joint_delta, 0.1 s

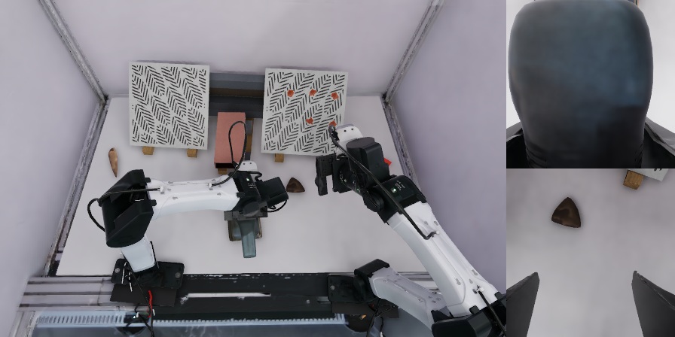R joints 28 56 56 -43 6 6, 249 -189 221, 71 27 -66, 35 -94 0, 79. L joints -64 98 70 -56 -29 -72, 185 45 88, 48 13 -87, 18 -98 -4, 65. Camera -173 -6 928, 51 4 -86, 8 -100 0

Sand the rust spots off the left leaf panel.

R500500500500502500501 L503519474555518506459
